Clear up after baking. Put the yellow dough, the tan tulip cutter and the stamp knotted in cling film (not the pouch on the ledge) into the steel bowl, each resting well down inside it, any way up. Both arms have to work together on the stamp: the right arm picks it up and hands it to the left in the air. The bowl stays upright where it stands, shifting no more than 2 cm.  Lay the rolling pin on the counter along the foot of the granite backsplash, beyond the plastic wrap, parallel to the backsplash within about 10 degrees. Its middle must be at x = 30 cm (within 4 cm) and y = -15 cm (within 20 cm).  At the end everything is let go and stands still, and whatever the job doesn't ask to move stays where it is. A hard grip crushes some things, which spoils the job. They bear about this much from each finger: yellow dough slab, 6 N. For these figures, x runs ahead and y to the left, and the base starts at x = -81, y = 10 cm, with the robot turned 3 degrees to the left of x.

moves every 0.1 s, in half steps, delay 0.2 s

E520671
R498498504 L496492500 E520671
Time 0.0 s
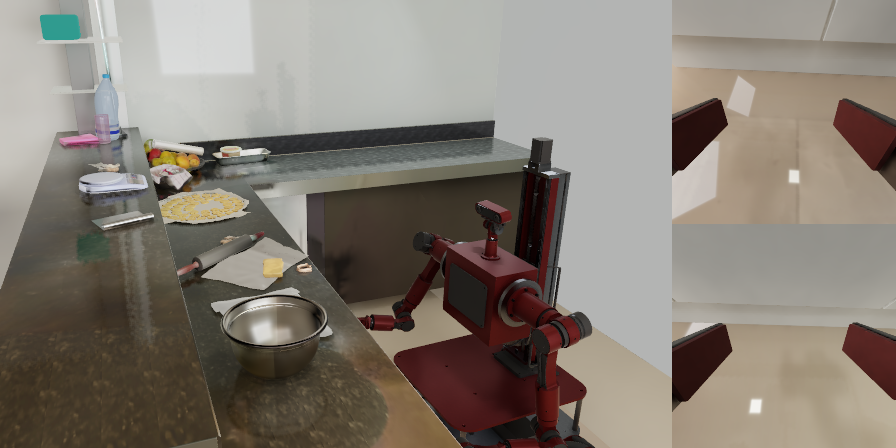C520 R457870793428565474463497593092e580835845 L554880599430565470460500592092e680838647 E501516

R498498504 L496494500 E508625
L497496501 E501555
L497496501 E500512
L497496501
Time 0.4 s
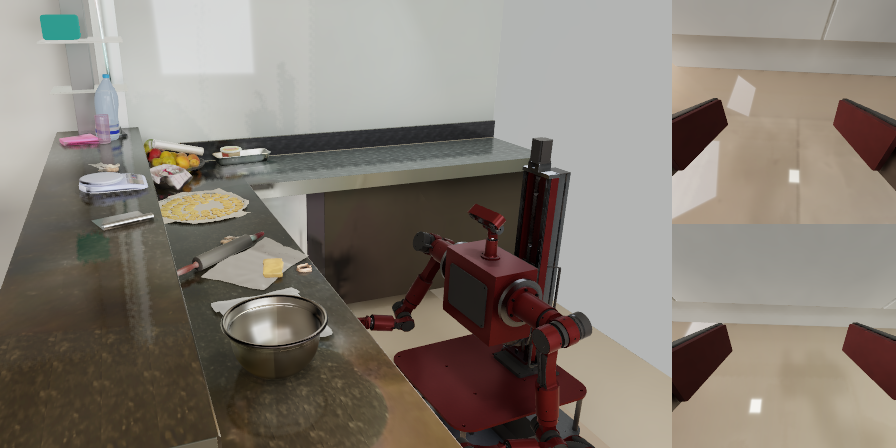C520 R457870793428565474463497593092e580835845 L554880599430565470460500592092e680838647 E504540

R499486502e500486500 L497484501e498486499
R500472500e500472500 L497470501e498472499
R500464500e500464500 L499462502e500464500
R499464502e500464500 L500464500e500466500
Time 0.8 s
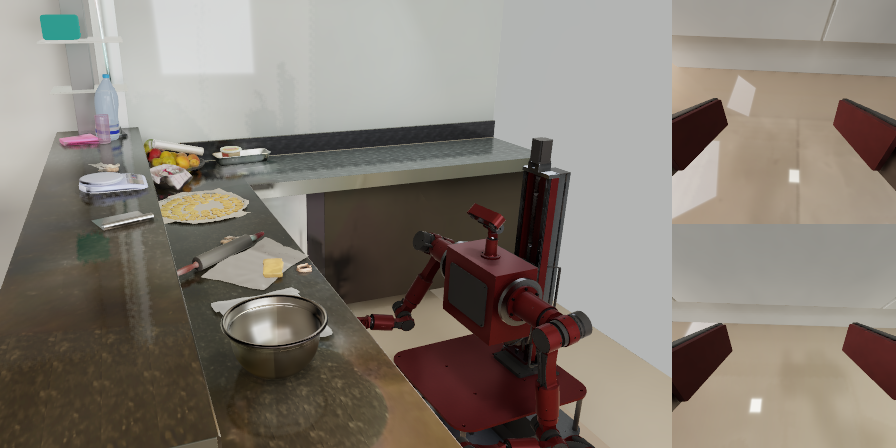C520 R457867793429565474463497593092e580833845 L554878599430565470460500592092e680836647 E504542

R500464500e500466500 L500464500e500466500
R500464500e500466500 L500464500e500466500
R499464502e500464500 L500464500e500464500
R500464500e500464500 L499464502e500464500
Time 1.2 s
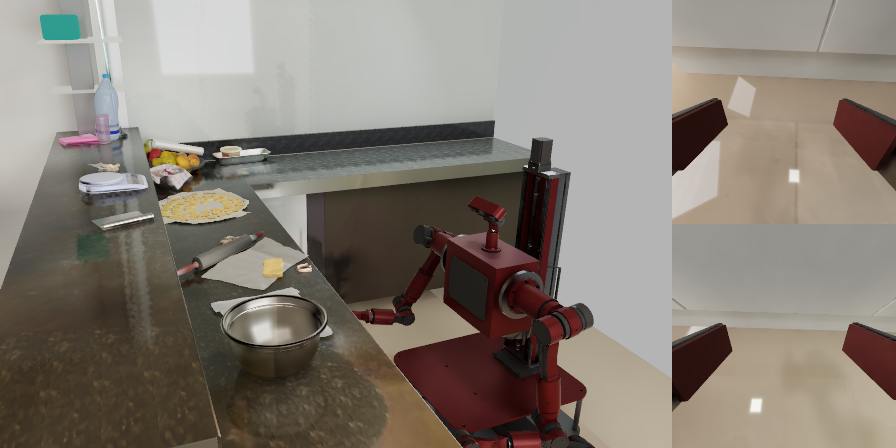C520 R457860793428565474463497593092e580826845 L554871599430565470460500592092e680829647 E504542

R500464500e500464500 L499464502e500464500
R500466500e500464500 L498464499e500464500
R500466500e500464500 L498464499e500464500
R499464502e500466500 L500464500e500466500
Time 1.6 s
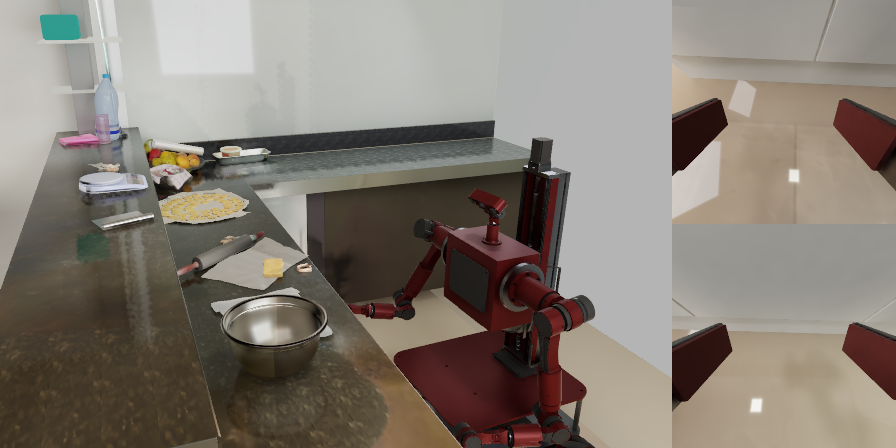C520 R457853793428565474464497593092e580819845 L554863599430565470460500592092e680822647 E504542

R499464502e500466500 L500464500e500466500
R500464500e500464500 L500464500e500464500
R500464500e500464500 L499462502e500464500
R500464500e500464500 L499464502e500464500
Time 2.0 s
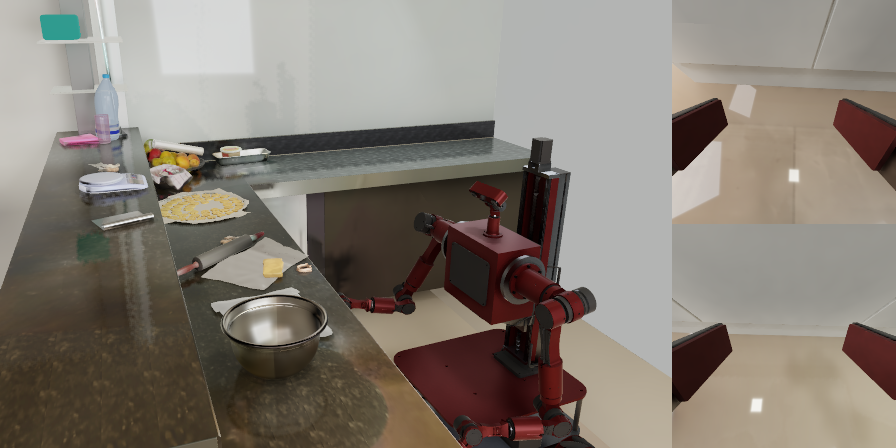C520 R457845793428565474464497593092e580811845 L554856599430565470460500592092e680814647 E504542

R500464500e500464500 L500464500e500466500
R500464500e500466500 L500464500e500466500
R500464500e500466500 L500464500e500466500
R498464499e500464500 L500464500e500464500
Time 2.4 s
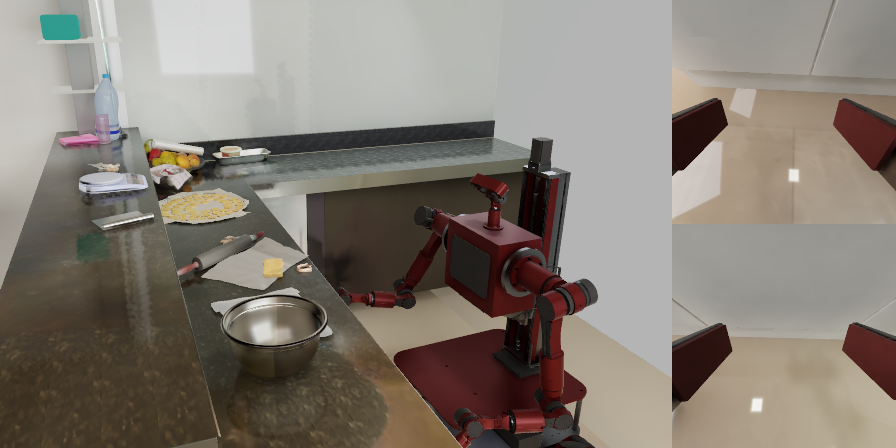C520 R457839793428565474464497593092e580805845 L554849599430565470460500592092e680808647 E504542

R500466500e500464500 L500464500e500464500
R499464502e500464500 L500464500e500464500
R499464502e500464500 L500464500e500464500
R500464500e500464500 L500464500e500464500
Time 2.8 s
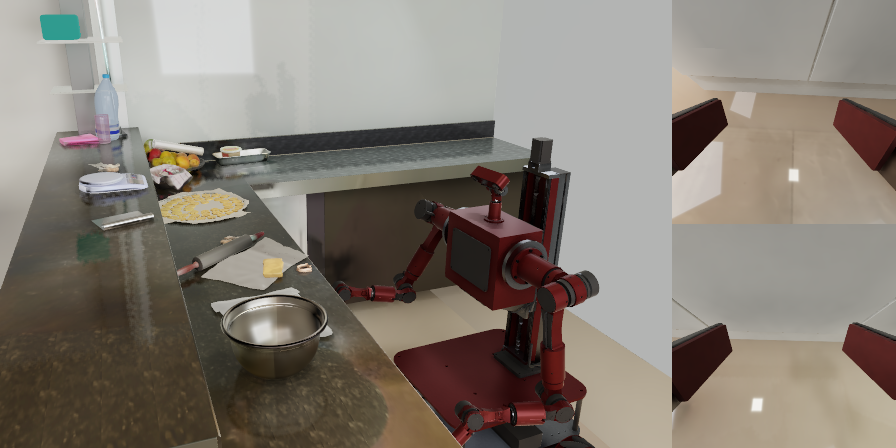C520 R457832793428565474464497593092e580798845 L554842599430565470460500592092e680801647 E504542

R500466500e500466500 L500464500e500466500
R500464500e500466500 L498464499e498466499
R500464500e500464500 L499466502e498464499
R500464500e500464500 L499464502e500464500
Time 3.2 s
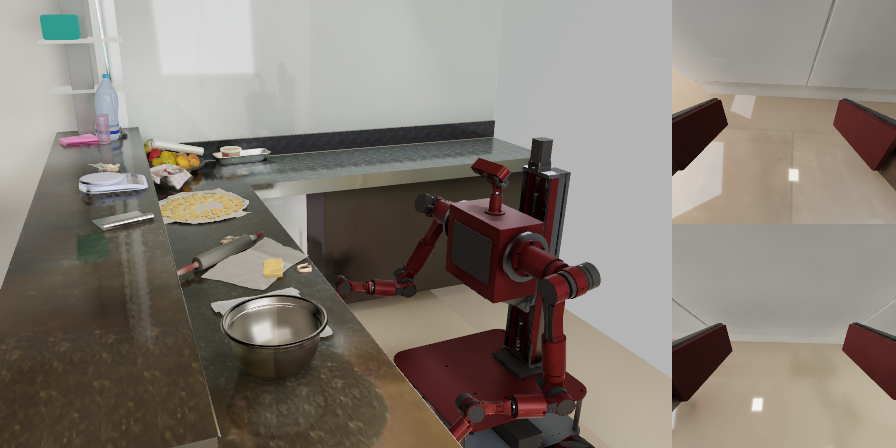C520 R457825793428565474464497593092e580791845 L554835599430565470460500592092e680794647 E504542

R499464502e500464500 L500464500e500464500
R499464502e500464500 L500464500e500464500
R500466500e500466500 L500464500e500466500
R500464500e500466500 L500464500e500466500
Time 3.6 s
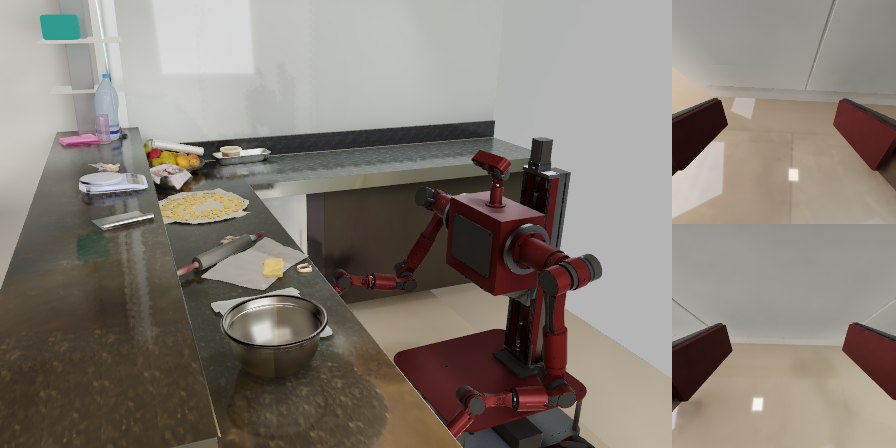C520 R457818793428565474464497593092e580784845 L554828599430565470460500592092e680787647 E504542

R500464500e500464500 L500464500e500464500
R500464500e500464500 L500464500e500464500
R500464500e500464500 L500466500e500464500
R500466500e500464500 L500466500e500466500
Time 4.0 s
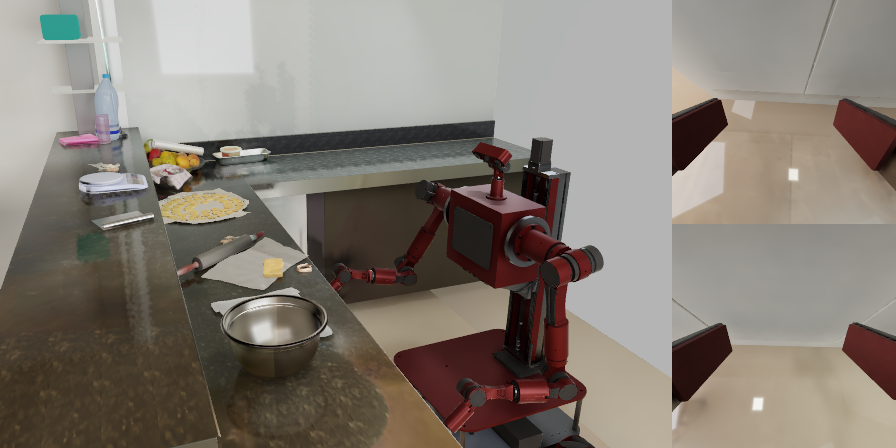C520 R457811793428565474464497593092e580777845 L554821599430565470460500592092e680780647 E504542

R500464500e500464500 L500464500e500466500
R499464502e500464500 L500464500e501464498
R499464502e500464500 L499464502e500464500
R500464500e500466500 L500464500e500466500
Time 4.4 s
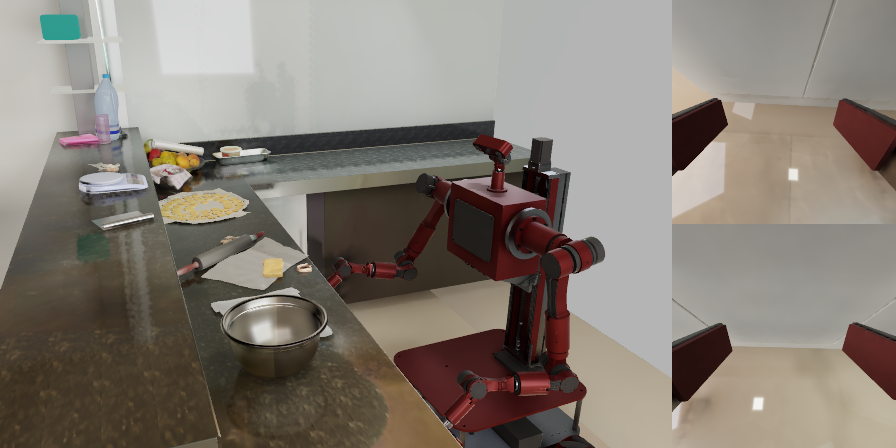C520 R457804793428565474464497593092e580770845 L554814599430565470460500592092e680773647 E504542

R500464500e500466500 L500464500e500466500
R500466500e500464500 L500464500e500464500
R500466500e500464500 L500464500e500464500
R500464500e500464500 L500464500e500464500
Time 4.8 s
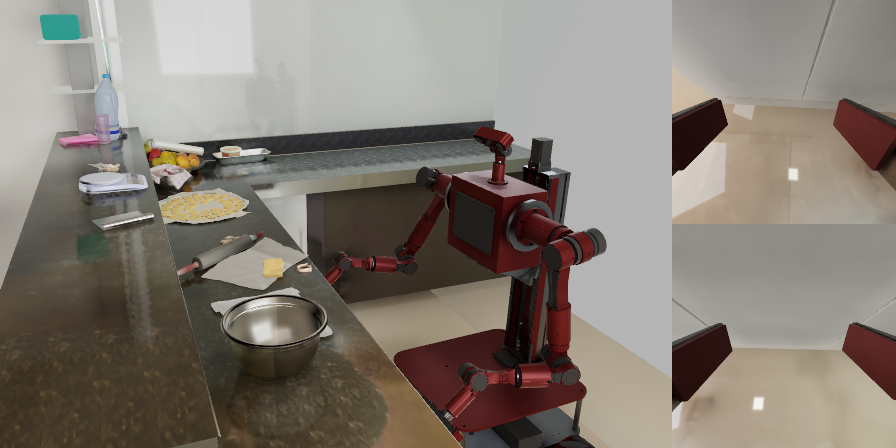C520 R457797793428565474464497593092e580763845 L554807599430565470460500592092e680766647 E504542

R500464500e500464500 L499466502e500464500
R500464500e499466502 L500466500e500466500
R500464500e499466502 L500464500e500466500
R499464502e500464500 L500464500e500464500
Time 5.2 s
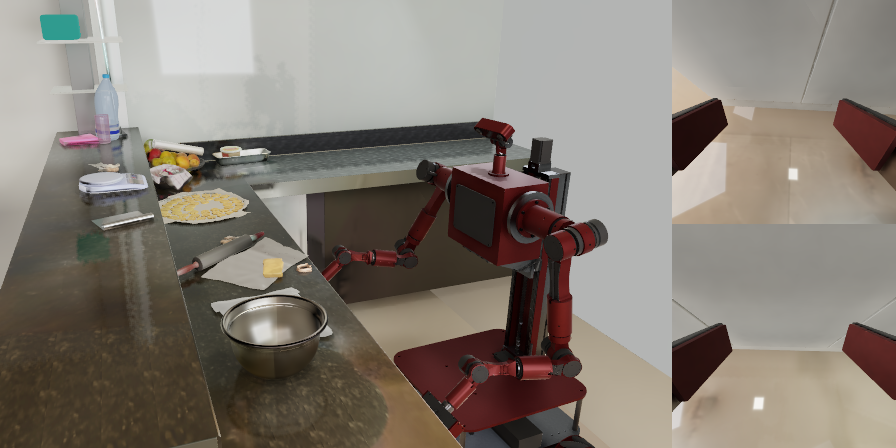C520 R457790793428565474464497593092e580756845 L554800599430565470460500592092e680759647 E504542

R500464500e501464498 L500464500e500464500
R500464500e500464500 L500464500e500464500
R500464500e500464500 L500464500e500464500
R500464500e500466500 L500466500e500466500
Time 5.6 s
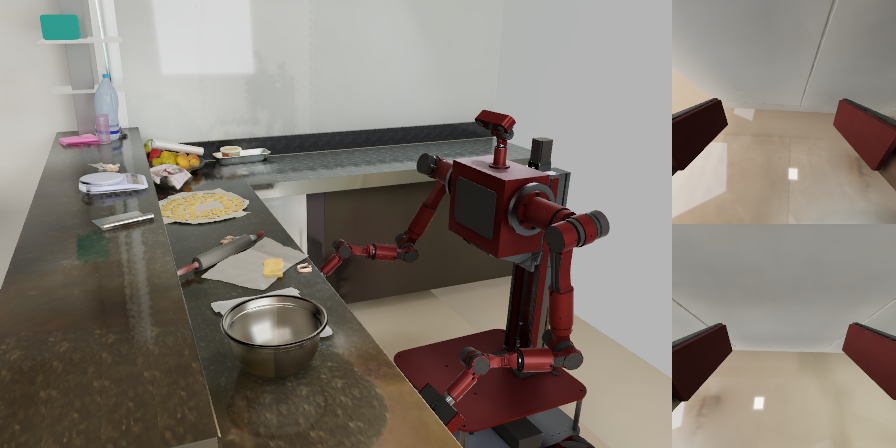C520 R457783793428565474464497593092e580749845 L554793599430565470460500592092e680752647 E504542

R500464500e500466500 L500466500e500466500
R500466500e500464500 L500464500e500464500
R500466500e500464500 L500464500e500464500
R500464500e500464500 L500464500e500464500
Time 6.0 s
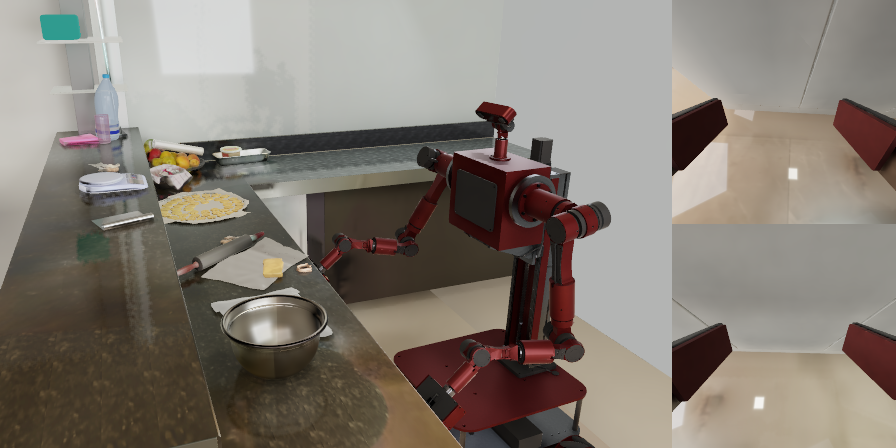C520 R457776793428565474464497593092e580742845 L554786599430565470460500592092e680745647 E504542

R498464499e498464499 L500466500e500466500
R500476500e500478500 L500478500e500478500
R500490500e500492500 L500490500e500492500
Re500496500 Le500496500
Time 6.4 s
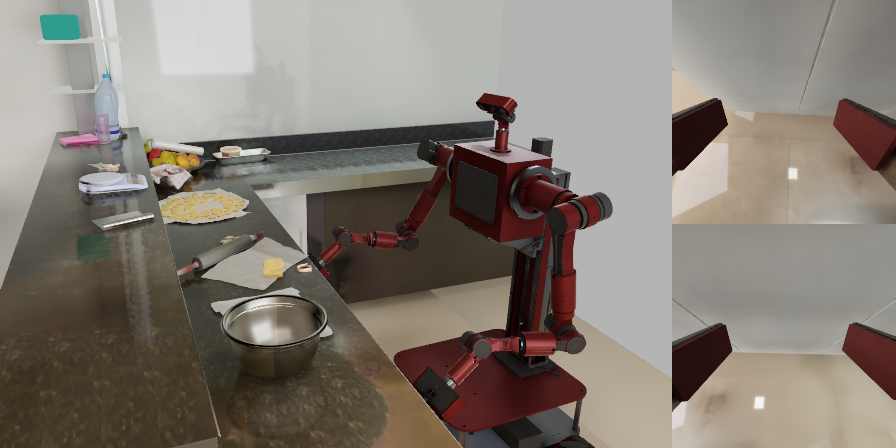C520 R457770793428564474463497593092e581736845 L554780599430565470460500592092e680739647 E504542

Re500496500 Le500496500
Re500498500 Le500496500
Re500498500 Le500496500
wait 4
R512488499 L503484504
R521478497 L505470507
R541456494 L511442514
R563442496 L517420520
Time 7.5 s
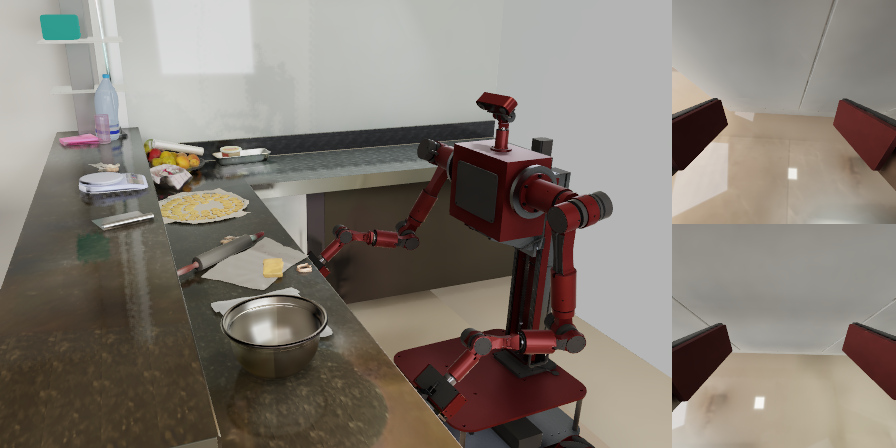C520 R459767793428564474463497593092e583736845 L555777600430564469460500592092e681739648 E504542

R580428493 L521398524
R589416491 L523384530
R578406492501500498500 L519380525501500498500
R562398493502498496500 L515378519503500495500
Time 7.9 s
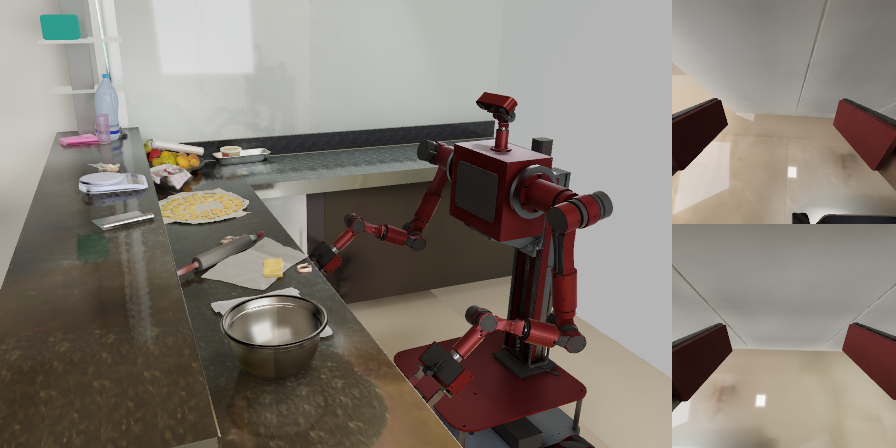C520 R478749791429565474463497593092e587737844 L560753606431565470460500592092e676739647 E504542

R542390496502498492500 L510372512504500491500
R521380497501498489500 L501368507504502491500
R508372497502498487500 L499368502504502488500
R501368498504498487500 L496364500504500488500
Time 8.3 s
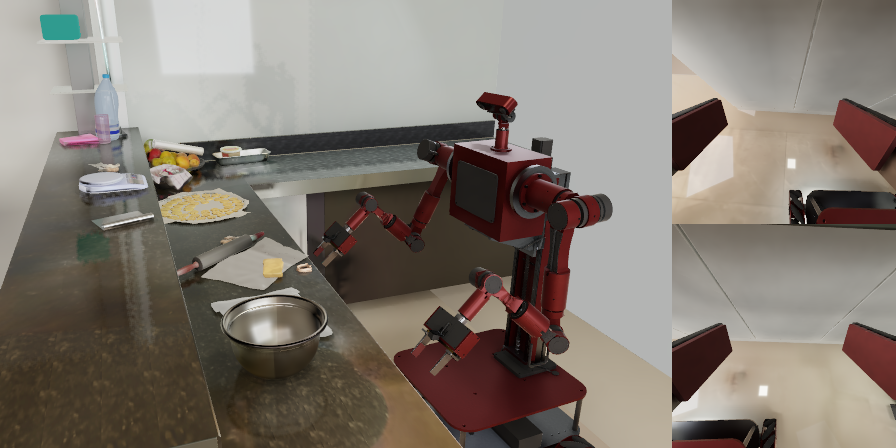C520 R486730791433570475463498593092e578734837 L562730608435571472460500592092e659735642 E504542

R496362498504498488500 L498370499504500487500
R496364498504500488500 L494364499505502489500
R495364497504500488494 L496362498505500489493
R498368499504498488494 L498366499505500489493
